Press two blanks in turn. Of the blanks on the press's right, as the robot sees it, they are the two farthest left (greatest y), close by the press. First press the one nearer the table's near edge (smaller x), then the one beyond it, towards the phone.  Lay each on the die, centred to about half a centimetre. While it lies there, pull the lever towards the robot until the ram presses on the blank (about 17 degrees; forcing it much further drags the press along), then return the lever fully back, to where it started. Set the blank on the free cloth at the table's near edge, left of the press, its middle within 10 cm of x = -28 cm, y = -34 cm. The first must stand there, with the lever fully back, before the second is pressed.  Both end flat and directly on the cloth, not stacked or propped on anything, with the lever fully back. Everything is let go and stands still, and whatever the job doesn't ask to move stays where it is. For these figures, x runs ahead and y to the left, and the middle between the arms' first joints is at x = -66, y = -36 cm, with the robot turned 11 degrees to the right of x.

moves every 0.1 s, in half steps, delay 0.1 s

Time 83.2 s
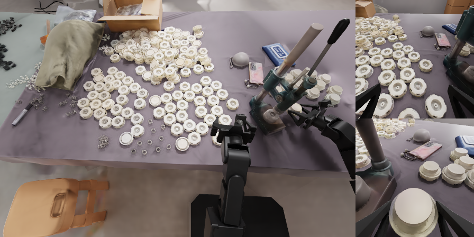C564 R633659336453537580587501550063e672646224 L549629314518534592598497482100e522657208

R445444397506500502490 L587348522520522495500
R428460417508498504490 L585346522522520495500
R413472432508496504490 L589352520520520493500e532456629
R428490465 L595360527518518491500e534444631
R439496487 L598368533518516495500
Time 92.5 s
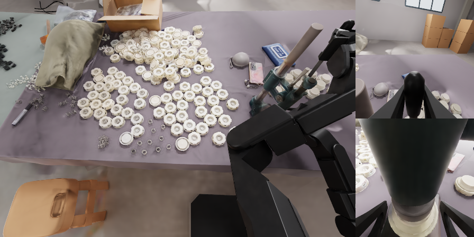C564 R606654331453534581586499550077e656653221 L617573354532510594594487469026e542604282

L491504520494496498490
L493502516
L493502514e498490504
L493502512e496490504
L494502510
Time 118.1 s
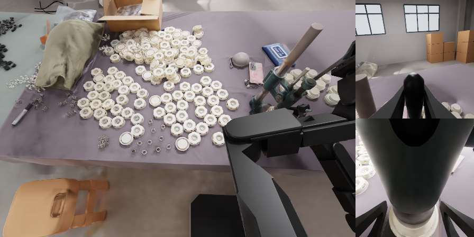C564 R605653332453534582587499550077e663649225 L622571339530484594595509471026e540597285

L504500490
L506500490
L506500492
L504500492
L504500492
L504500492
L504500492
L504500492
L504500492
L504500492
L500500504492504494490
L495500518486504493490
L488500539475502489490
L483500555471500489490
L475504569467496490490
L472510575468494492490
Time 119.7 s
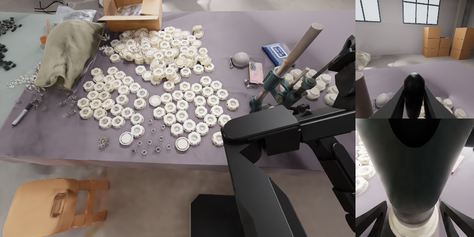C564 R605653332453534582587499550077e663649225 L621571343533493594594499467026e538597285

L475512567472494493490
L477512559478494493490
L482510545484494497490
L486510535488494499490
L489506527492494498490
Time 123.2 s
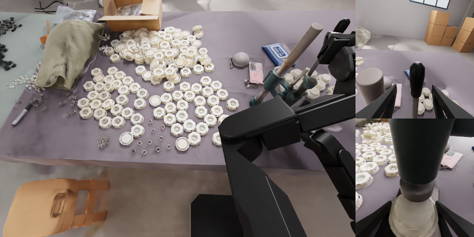C564 R608653324453534581586499550063e666650218 L613572347529514595595485473052e535594286

R520498423 L489494438
R491500428 L492492454
R439498433 L493494478
R401500433 L496500490
R368508426500494508490 L494504498
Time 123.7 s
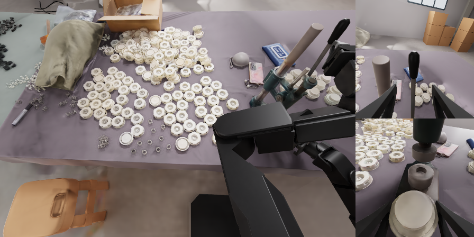C564 R609657308456536582588497548063e669652202 L611570337531513594595485471052e532592287

R372512426500494508490 L494504498
R409524444502498506490 L494504498
R428540455 L494502498
R457548474 L496502498
R473552483
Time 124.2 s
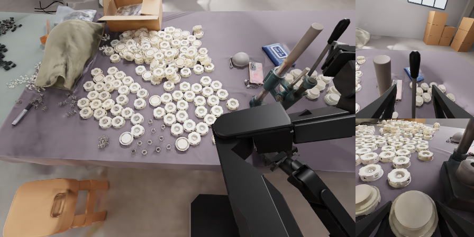C564 R586663295453532582586499550063e654657194 L610571337531513594595486471052e531592287

R490538492
R492528494
R494518494498500500528
R494510494498500500528
R494502494498500500525
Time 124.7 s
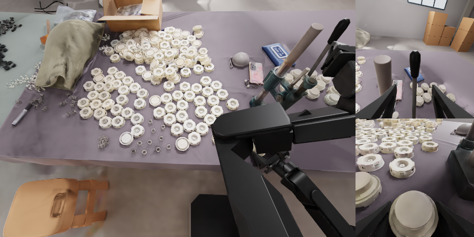C564 R585670294453533582586499550064e653657192 L610571337531513594595486471052e531592286

R494502494498500502506
R492500496
R494500496
R496500498
hold
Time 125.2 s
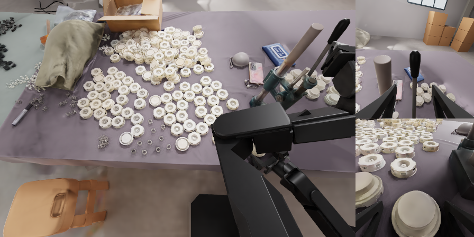C564 R584670294453533582586500550089e652658192 L610571337531513594595486471052e531592286

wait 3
R502488498
R502476496
R509446484
R517418475
R526416465508500502500
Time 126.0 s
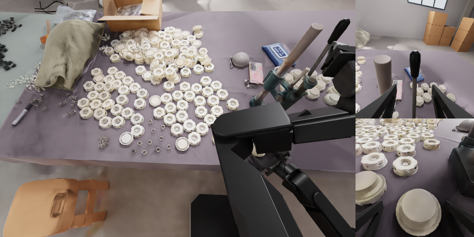C564 R584667291453537580586501550089e652657190 L610571337531513594595486471052e531592286

R536432462508500502500
R535458468
R525470479
R518478495
R516484501
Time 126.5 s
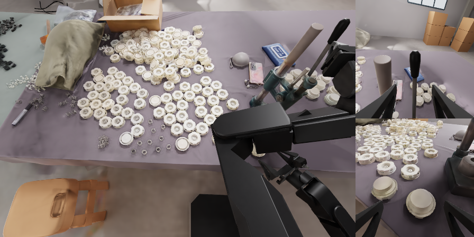C564 R587657284452534581586501551089e656656184 L610571337531513594595486471052e531592286

R516492503
R516492503
R516492503
R516492503
R512492503
R506494502
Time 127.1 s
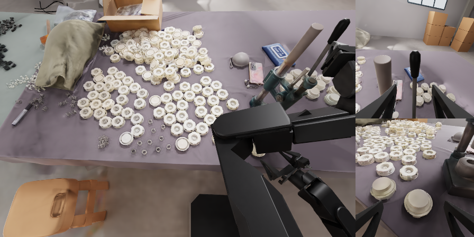C564 R588656284452534581586500551089e657656184 L610571337531513594595486471052e531592286

R502496500
hold
hold
hold
hold
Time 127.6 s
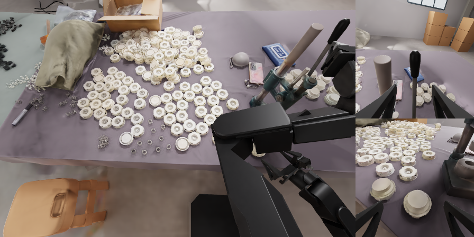C564 R589656284452533581586500551089e657656184 L610571337531513594595486471052e531592286

hold
hold
hold
hold
hold
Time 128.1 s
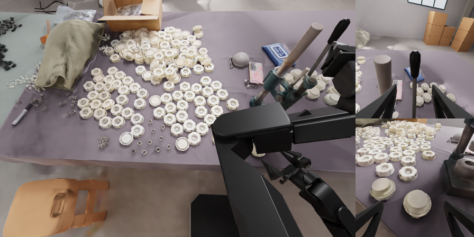C564 R589655284452533581586500551089e657656184 L610571337531513594595486471052e531592286

hold
hold
hold
hold
hold
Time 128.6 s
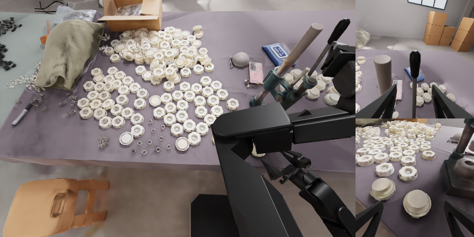C564 R589655284452533581586500551089e657656184 L610571337531513594595486471052e531592286

done
